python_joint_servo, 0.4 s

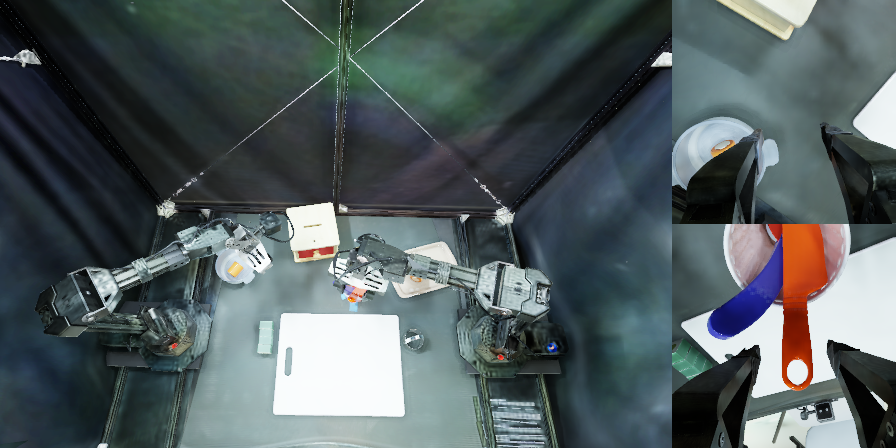R joints -19 13 -5 10 81 91, 90 -49 171, -15 6 -99, -35 -94 0, 49. L joints 39 -13 31 -4 55 -2, 194 210 150, 11 -25 -96, -74 -67 9, 46. Camera -165 8 1134, 44 -1 -90, 2 -100 2
right.servo_j([-0.336, 0.225, -0.083, 0.169, 1.407, 1.592])
right.gripper.move(0.049)
left.servo_j([0.680, -0.232, 0.545, -0.078, 0.968, -0.043])
left.gripper.move(0.046)

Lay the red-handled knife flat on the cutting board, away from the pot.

right.servo_j([-0.333, 0.238, -0.057, 0.169, 1.388, 1.585])
right.gripper.move(0.044)
